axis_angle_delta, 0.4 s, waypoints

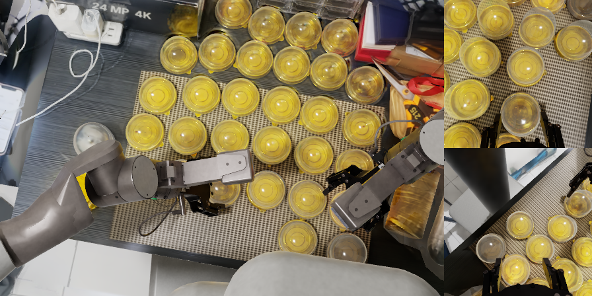R 218 -118 102, -32 38 -87, 77 64 0, 64. L 248 89 28, 9 -49 -87, -98 -18 0, 61. Camera 93 69 1116, 20 1 -98, 6 -100 0

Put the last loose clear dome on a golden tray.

right position: 0.0 0.0 0.0; gripper: 6.5
left position: -0.1 0.3 0.3; gripper: 6.5
